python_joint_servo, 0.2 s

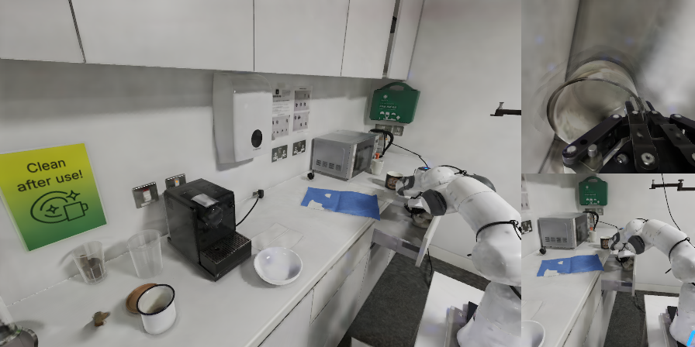R joints -51 75 -28 -52 29 132 -3, 330 -764 -153, 1 -22 -98, 94 32 -6, 6. Camera 187 778 602, 63 -69 -36, -74 -68 0
arm.servo_j([-0.883, 1.309, -0.493, -0.910, 0.512, 2.311, -0.055])
arm.gripper.move(0.006)

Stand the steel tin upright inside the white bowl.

arm.servo_j([-0.859, 1.269, -0.500, -0.947, 0.508, 2.301, -0.049])
arm.gripper.move(0.000)
